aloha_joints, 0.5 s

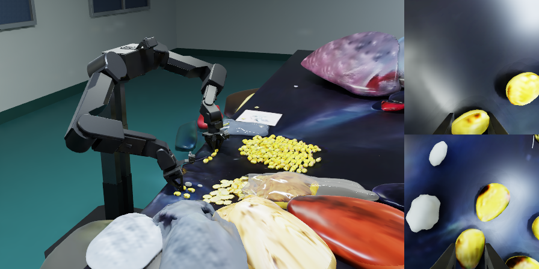R joints -30 61 71 -111 -62 -25 42, 347 -271 18, 37 18 -91, 43 -90 0, 22. L joints 61 -38 -105 108 76 42 -54, 353 146 14, 11 -6 -99, -56 -83 -1, 25. Camera 951 -1663 790, -32 88 -34, 94 35 0
[1.072, -0.666, -1.828, 1.893, 1.326, 0.728, -0.938, 0.25, -0.530, 1.068, 1.234, -1.939, -1.077, -0.444, 0.732, 0.22]

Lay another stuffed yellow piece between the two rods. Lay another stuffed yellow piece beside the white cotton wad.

[1.084, -0.671, -1.825, 1.916, 1.328, 0.744, -0.952, 0.39, -0.537, 1.082, 1.226, -1.961, -1.082, -0.449, 0.745, 0.34]
